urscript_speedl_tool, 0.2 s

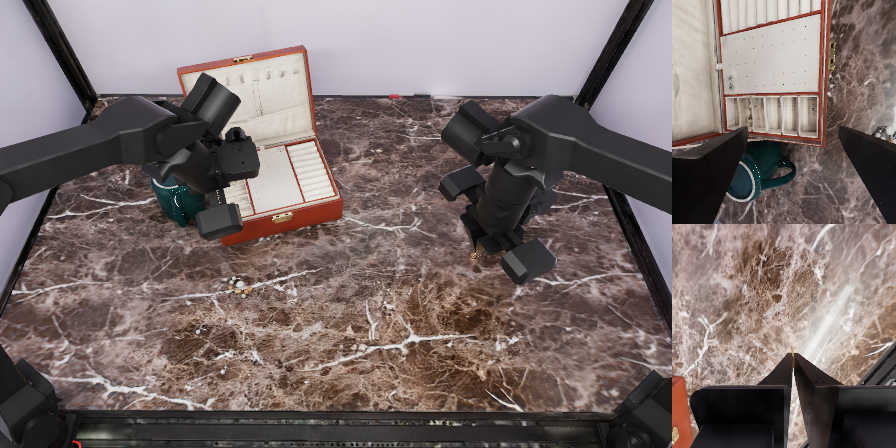R 218 591 370, 0 100 0, 44 0 -90, 0. L -183 597 487, 12 92 38, 27 34 -90, 82. Camera 721, 0 82 58, 100 0 0

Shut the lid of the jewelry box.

speedl(in_tool([0.000, 0.000, 0.000, 0.00, 0.00, 0.00]), a=5) # right
rq_move(255) # right
speedl(in_tool([0.004, -0.063, -0.003, 0.06, 0.22, -0.40]), a=5) # left
rq_move(12) # left
